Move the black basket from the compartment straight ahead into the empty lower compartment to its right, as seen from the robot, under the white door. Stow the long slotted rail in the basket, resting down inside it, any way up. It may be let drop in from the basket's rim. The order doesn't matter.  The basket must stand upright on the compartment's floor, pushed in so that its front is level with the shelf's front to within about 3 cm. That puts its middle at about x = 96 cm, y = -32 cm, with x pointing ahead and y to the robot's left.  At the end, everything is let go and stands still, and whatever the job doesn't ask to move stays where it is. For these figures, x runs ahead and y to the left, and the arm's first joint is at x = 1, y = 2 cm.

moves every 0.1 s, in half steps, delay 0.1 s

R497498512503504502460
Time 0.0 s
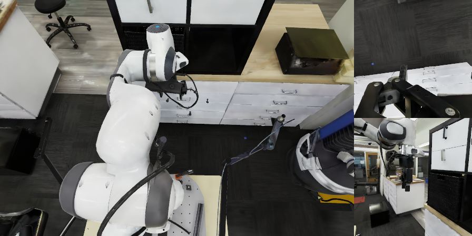C563 R494685373510599489403512522088e472598263

R493494524507510504460
R485488548513520509460
R480484569520528513460
R479480585525534517468
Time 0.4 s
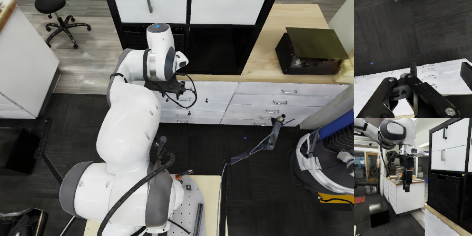C563 R493685376507599492404509527059e472598263

R479478592527536518479
R480476595528540519489
R479476596527542521500
R479474596527542521500
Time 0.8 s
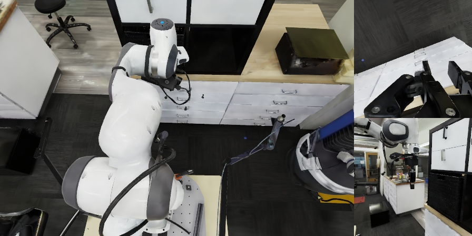C563 R488682390498600508411495546032e472598267

R480474598527542521500
R480474598529544522500
R480476598529544522500
R477476595529544522500
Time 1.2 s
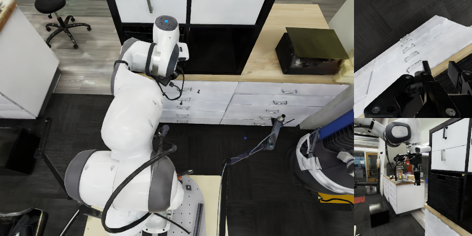C563 R486679401492597521422480559032e473597270

R474476596529544522500
R474474596529544522500
R474476596529544522500
R474476593530544523500
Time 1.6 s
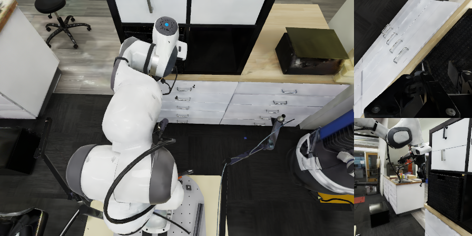C563 R483676414489592538439463570032e473597273

R474476593530544523500
R474478593530542523500
R473480590529542522500
R473480590529542522500
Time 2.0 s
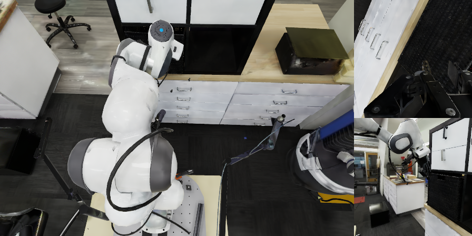C563 R479672428490583555459446574032e472597278

R474478593529542522500
R476478593527540521500
R481478589525536519500
R491482574519528515500
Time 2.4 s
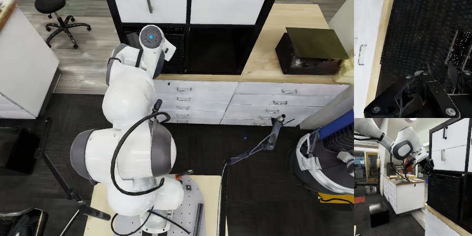C563 R474669441495572569482431570032e472598285

R497484565515524513500
R500484558515520510500
R499482552513518509500
R498486547512516508500
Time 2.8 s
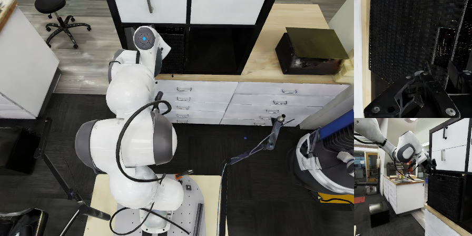C563 R473668447499567574491426567032e472599290

R498488539510514507500
R498488535509512508500
R499488533509510508500
R499488533508510506500
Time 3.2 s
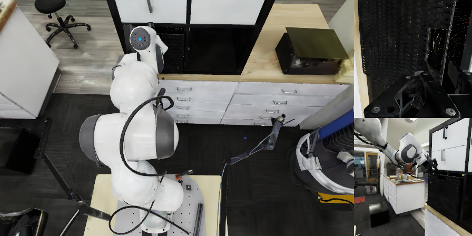C563 R471667452502564577498423564032e473600294

R500488532508510506500
R503490528507508504500
R506490523507504504500
R505492518505502503500
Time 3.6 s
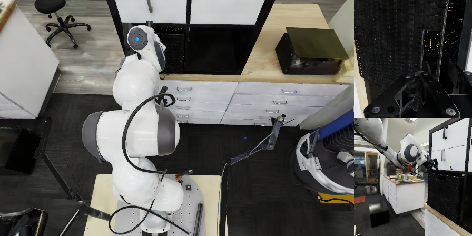C563 R471666454503562578502422562032e474601296

R504492515
R504492512
R504492512
R505494511
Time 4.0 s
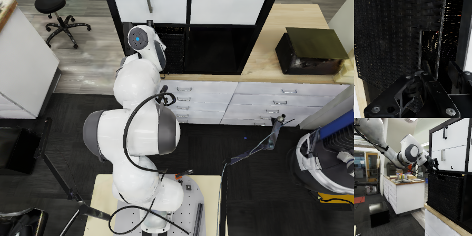C563 R471665455503562579502421562032e474601297

R504498508
R504500505
hold
hold
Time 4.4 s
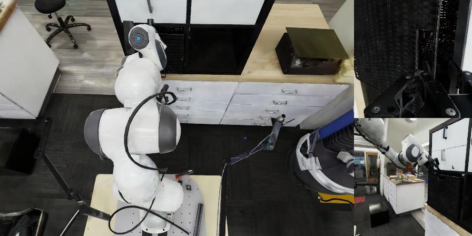C563 R471665456503561579503421561032e474601297

hold
hold
R498506511498502499500
R497516522
R498528539497504501500
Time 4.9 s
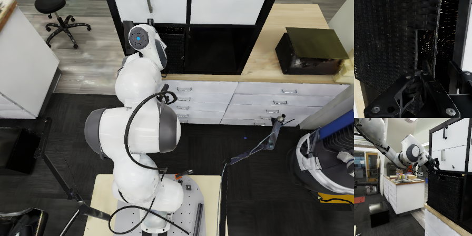C563 R471665457503561579503421561032e475602298

R499538552494504501500
R498542557
R497540558
R497534548
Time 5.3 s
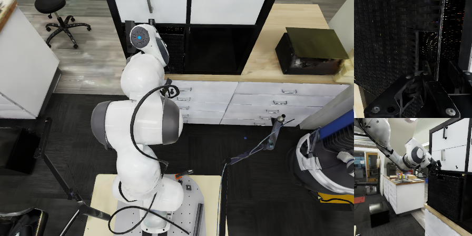C563 R472671463504562579504421561032e476604305

R497528541
R497516527498502499468
R496508517498502499468
R494500508498502499472
